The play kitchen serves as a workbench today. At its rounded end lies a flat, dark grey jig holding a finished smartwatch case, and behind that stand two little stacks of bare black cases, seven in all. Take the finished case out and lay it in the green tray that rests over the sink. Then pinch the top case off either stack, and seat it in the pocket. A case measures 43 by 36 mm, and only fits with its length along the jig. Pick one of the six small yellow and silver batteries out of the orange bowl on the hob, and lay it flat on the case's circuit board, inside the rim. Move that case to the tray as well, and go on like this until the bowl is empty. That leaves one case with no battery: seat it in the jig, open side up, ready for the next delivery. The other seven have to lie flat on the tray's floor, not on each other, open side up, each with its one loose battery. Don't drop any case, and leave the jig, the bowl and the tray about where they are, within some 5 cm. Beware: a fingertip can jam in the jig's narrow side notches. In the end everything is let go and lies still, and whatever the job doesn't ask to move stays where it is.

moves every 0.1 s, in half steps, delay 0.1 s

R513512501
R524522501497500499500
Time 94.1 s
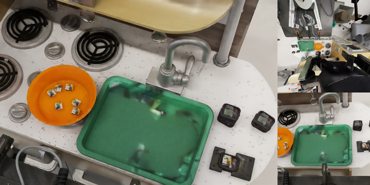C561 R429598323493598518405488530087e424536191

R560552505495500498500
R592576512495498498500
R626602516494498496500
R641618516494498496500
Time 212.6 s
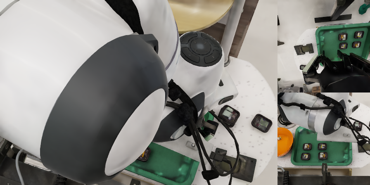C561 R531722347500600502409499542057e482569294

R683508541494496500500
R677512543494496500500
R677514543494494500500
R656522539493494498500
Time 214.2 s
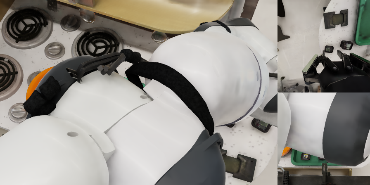C561 R574729359500600501410499543057e497603292

R501502491
R502500493
hold
hold
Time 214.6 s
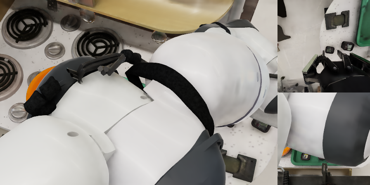C561 R574730358500600500409500542057e497603292

hold
hold
hold
hold
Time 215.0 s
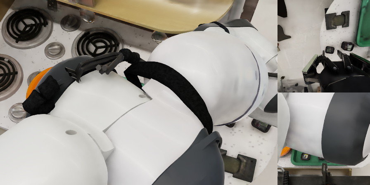C561 R574730358500600500409501542057e497603292

hold
R501502502501522502500
R502506506501544502500
R503516507501542502500
R501524513503530501500
R498532511503518501500
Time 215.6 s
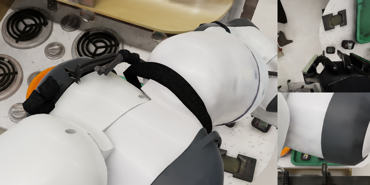C561 R575730357500600498416501554057e496605292

R495536510503514501500
R497530508504510500500
R497524508504510500500
R497514510504508500500
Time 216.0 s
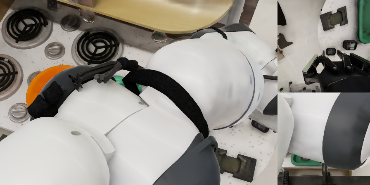C561 R574734357500600497417501555057e496608292

R500508511504508500500
R500506511504508500500
R500506511504508500500
R499506509504508500500
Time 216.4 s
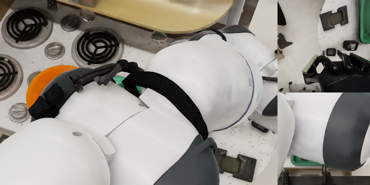C561 R574734357500600498417502555057e496608292

R499506509504510500500
R498506507504508500500
R500504506504506500500
R501502504
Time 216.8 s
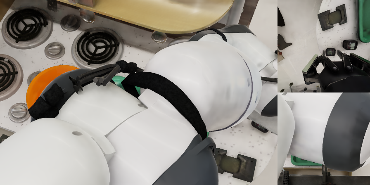C561 R574735358499600499419500558057e496609292

R503500503
R503500501
hold
hold
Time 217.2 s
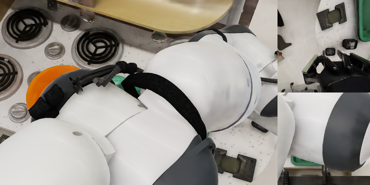C561 R574735358500600500419500559057e496609292

hold
hold
hold
R499500498498498501477
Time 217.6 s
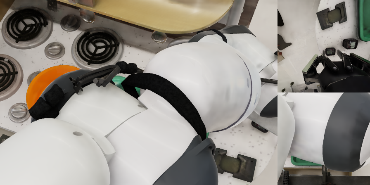C561 R574735358500600500419500559057e496609292

R499500498498498501477
R499500498498498501480
R499500498498498501489
R496494495498498501493
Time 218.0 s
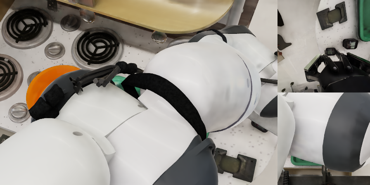C561 R574735358500600500419500559042e496609292

R490488491500498500493
R490478491498498501493
R490468491
R487454488
R484442485
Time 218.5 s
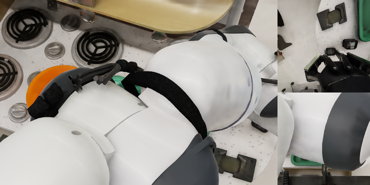C561 R574734358500600500419500559042e496606292

R458436456500486500490
R432434428498472501490
R397444394498456501490
R372452373497446503490
